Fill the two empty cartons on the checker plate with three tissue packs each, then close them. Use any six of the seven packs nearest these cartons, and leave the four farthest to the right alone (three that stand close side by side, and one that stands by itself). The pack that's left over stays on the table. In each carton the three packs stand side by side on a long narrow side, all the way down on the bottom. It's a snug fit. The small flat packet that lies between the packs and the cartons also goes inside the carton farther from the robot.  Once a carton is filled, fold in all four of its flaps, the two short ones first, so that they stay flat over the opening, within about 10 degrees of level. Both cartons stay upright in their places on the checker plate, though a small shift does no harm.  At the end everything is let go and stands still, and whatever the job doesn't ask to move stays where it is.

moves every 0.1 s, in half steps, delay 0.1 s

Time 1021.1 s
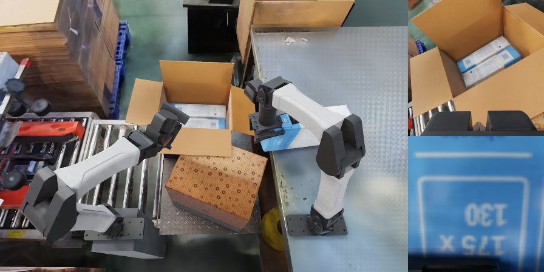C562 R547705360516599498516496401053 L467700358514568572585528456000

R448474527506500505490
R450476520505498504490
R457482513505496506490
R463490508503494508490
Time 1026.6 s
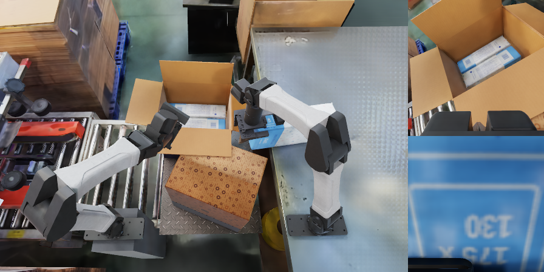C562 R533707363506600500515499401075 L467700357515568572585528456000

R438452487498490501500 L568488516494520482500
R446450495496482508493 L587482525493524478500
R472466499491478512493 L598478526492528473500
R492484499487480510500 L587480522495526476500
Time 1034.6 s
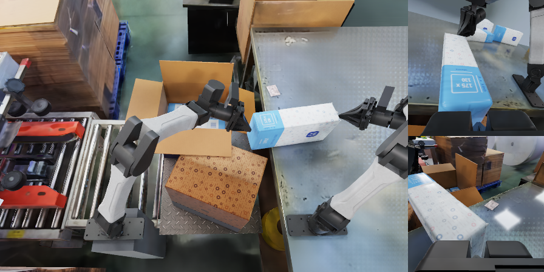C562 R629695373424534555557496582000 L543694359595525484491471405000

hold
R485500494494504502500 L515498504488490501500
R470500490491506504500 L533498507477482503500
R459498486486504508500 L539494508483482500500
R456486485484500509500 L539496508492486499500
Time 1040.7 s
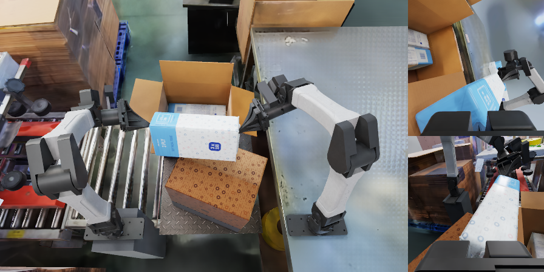C562 R532687352408527471474514595000 L452685360593522529528406480000

R438468507525484529500 L511486462493508480500
R447474520528488527500 L522492476503514488500
R453480531533490523500 L529498488511516492500
R457480545541490521500 L532498506521518494500
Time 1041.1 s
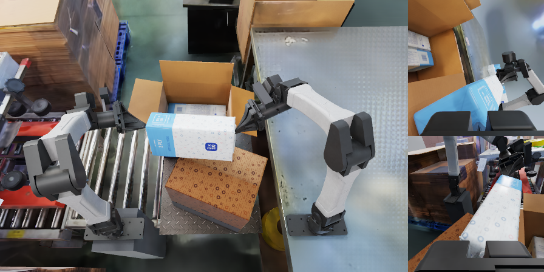C562 R529688353409528469471512595000 L449686360593520531527406478000

R458476560550492523500 L531500524529520498500
R458472574555492523500 L533502543540520503500
R458470584559492525500 L534508552546520508500
R461474595563494523500 L535518559547520509500
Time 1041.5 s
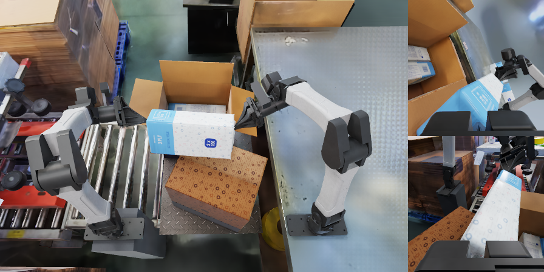C562 R530691361410535473471499596000 L450686367594517531529413460000

R460480596564494522500 L537526565548518514500
R457488595563492520500 L539540568546516515500
R454494598562490518500 L539550568545514516500
R451504595559490518500 L540564565538514517500
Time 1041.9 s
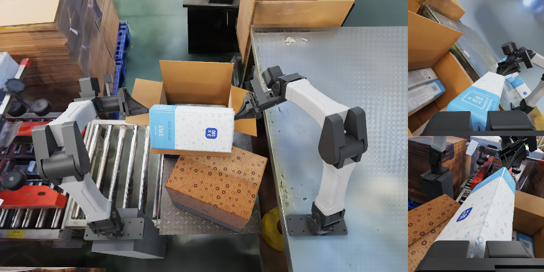C562 R530695373410540482473482594000 L450688379594517531533429438000

R449514589555490516500 L545574559532514516500
R447522573548488514500 L545582543522514513500
R446528561541486511500 L547586529516514511500
R444526542534486512500 L551584511506514505500
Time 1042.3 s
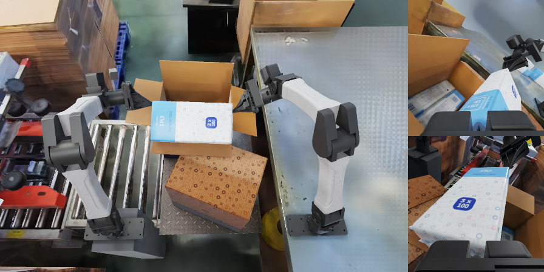C562 R530704385411545489473468591000 L450697391592519534538446425000

R446522528528486511500 L552578499500516503500
R447510513521486511500 L552564483493518498500
R450502503517486512500 L549552473491518494500
R460496500513488510500 L537544477489512496500
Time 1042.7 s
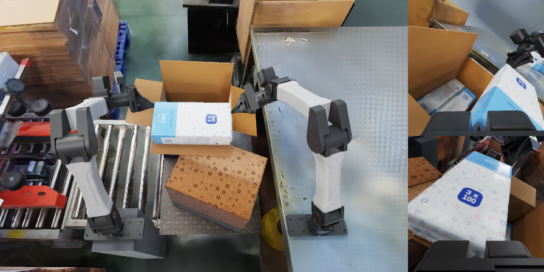C562 R530712389413548491472466590000 L450705395592521534540449424000

R471492502510492507500 L527540482490508497500
R481494504510496503500 L518536487492504499500
R490496507508498501500 L510532490491502502500
R489494506508498501500 L510530487491502502500
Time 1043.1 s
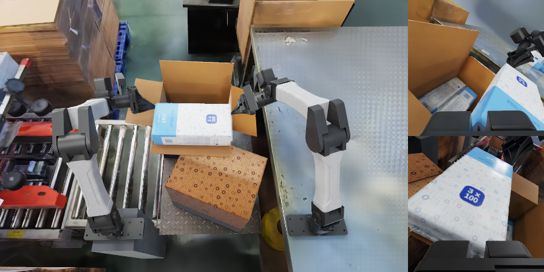C562 R531713389413549491471467590000 L450707395592521534540450423000

R496494505507498502500 L502528489491500502500
R504494505507498502500 L496526491491500502500
R509494506506498501500 L490526490490500503500
R515492504 L486524491488500501500
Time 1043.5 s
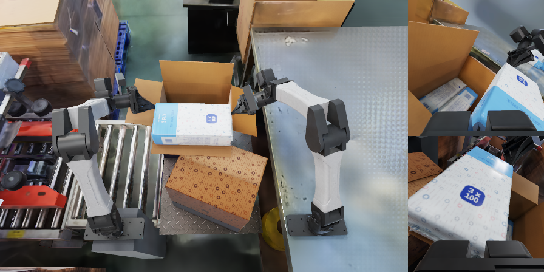C562 R531713389414549491471466589000 L450708395592521534540451422000

R517492502 L483524490488498501500
R521492501502500499500 L481524492488498501500
R524492502 L477522493488498501500
R521492501 L480522493490498500500
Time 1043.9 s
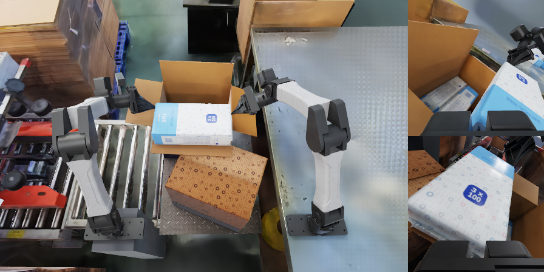C562 R532713389414550491470464588000 L449708396591523533540452422000

R516494501 L487522490489498498500
R510492500 L492524486489498498500
R507492500 L495524486488500497500
R507492500 L495524486488500497500
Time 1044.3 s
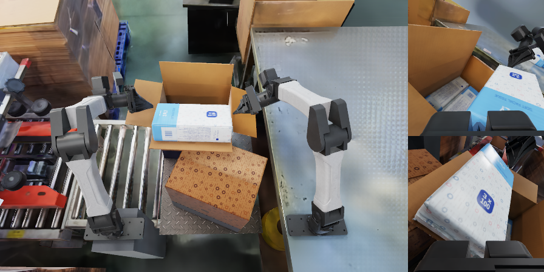C562 R533714389414550491470464588000 L448708396591523534541452422000

R507492500 L495524486488500497500
R506492501 L496520488489498498500
R506492501 L498512491492498499500
R503492500 L501504494
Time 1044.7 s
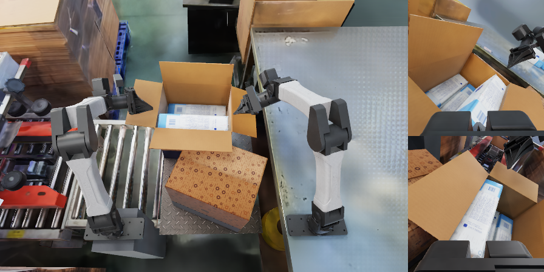C562 R534714389414550491470465589000 L447710395591523533541449424000

R501492502 L501504494
R498492501 L501504494
R498492501 L501504494
R498492501 L501504494
R498492501 L500504497
R500492500
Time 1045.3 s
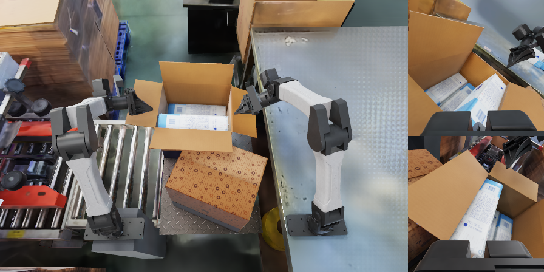C562 R534714389414550491470465589000 L447711394591524533541448425000

R500492500
R500492500
R500494500
R500494500
R500494500
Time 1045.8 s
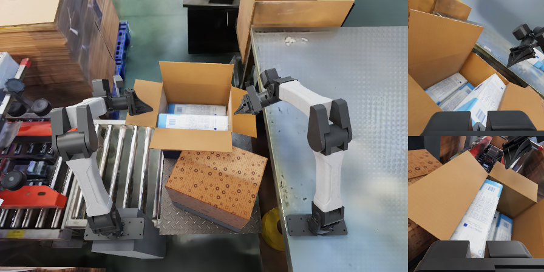C562 R534713389414550491470465589000 L447711394591524533541447425000

hold
hold
hold
hold
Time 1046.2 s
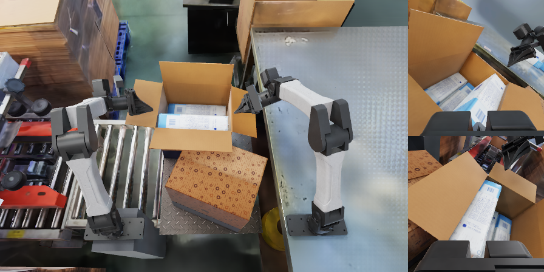C562 R534712389414550491470464589000 L447711394591524533541447425000

R500458500501500502500 L499456498503502500500
R500414500505498504500 L498416497504502499500
R500416500496506495500 L504410512498498507500
R500436497486514485500 L510406533495492516500
R502486489472522476500 L518430547489488526500
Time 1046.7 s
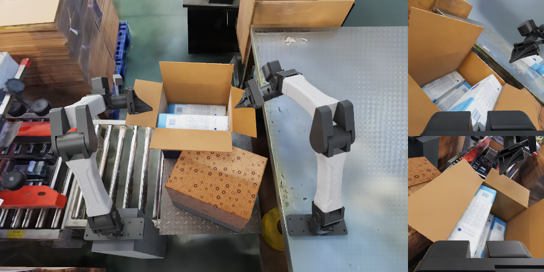C562 R534702391413549493471462588000 L447707394591525532541443429000

R506534485459530466500 L525462546479484531500
R504560479455534461500 L535494536470482533500
R501566482454536459500 L534520532464478535500
R502570486457540460500 L526548528459476536500
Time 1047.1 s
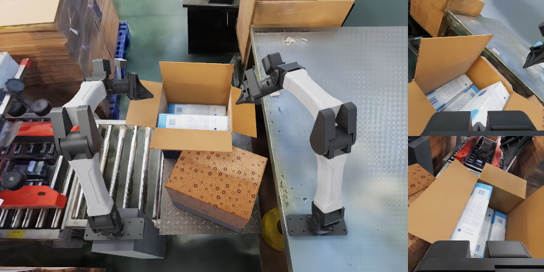C562 R534698389419559497479477595000 L451698404584541537555447436000

R504572492460544460500 L521560524456472538500
R508580494460546460500 L517558522459472539500
R506582495460548460500 L517548520463472541500
R503580498464550462500 L518540517469472541500
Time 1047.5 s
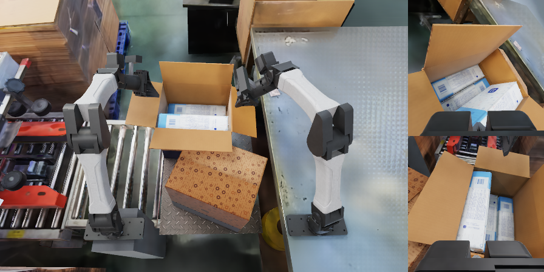C562 R534700388428569502495492600000 L454706409571561537570447453000

R502582496464552462500 L517540512471472542500
R501580494465554464500 L515542506473470543500
R499578498469554466500 L514542505474470545500
R499576498472556466500 L510542500475470547500
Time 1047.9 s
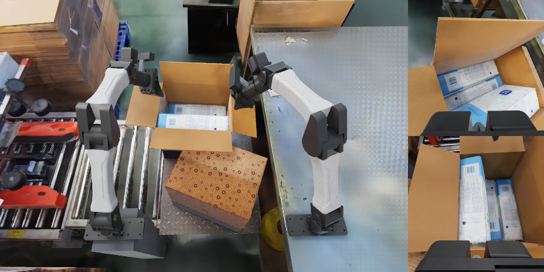C562 R533703388437577507513502599000 L458710411555575537583455466000

R498572501473558468500 L508538497478470547500
R497570502477560470500 L504534492481470547500
R496570501478560471500 L502530489483470548500
R493568500481560472500 L501526484486470548500
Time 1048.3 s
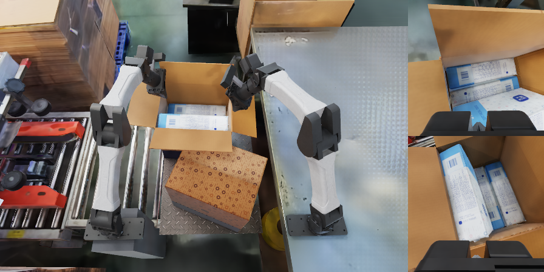C562 R532706387448584513537508593000 L461714413534587536594471481000

R489568506485562474500 L498524481489470548500
R488566507487562477500 L496546481491478537500
R488564504489562478500 L492568486494484525500
R486562511493564480500 L489562488495490516500
